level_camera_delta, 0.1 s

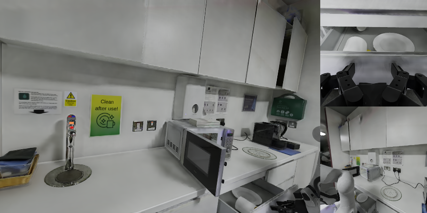R 702 569 804, -44 53 73, 85 -1 52, 70. Camera 489, 1 10 100, 100 -10 0

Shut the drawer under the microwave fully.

R483499526500499500499
